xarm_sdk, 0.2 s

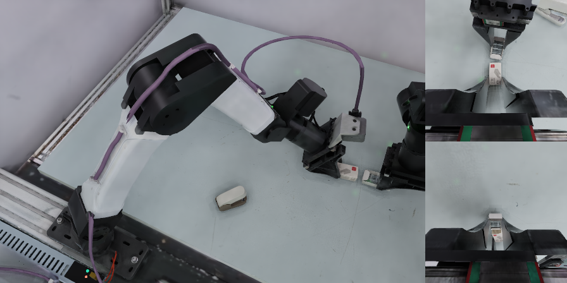R 380 -172 22, -2 -21 -98, -100 2 1, 27. L 371 -70 22, 15 -88 -46, -98 -18 1, 31. Camera -120 -2 704, 52 25 -82, 44 -90 0
right.set_servo_cartesian([380.2, -172.3, 22.5, 179.2, -12.1, -90.8])
right.set_gripper_position(282)
left.set_servo_cartesian([371.1, -69.9, 21.9, 178.9, -62.9, -78.9])
left.set_gripper_position(317)

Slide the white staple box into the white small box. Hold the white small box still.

right.set_servo_cartesian([382.9, -162.4, 22.5, 179.2, -11.6, -90.7])
right.set_gripper_position(263)
left.set_servo_cartesian([371.2, -70.0, 22.0, 178.9, -62.9, -78.9])
left.set_gripper_position(296)
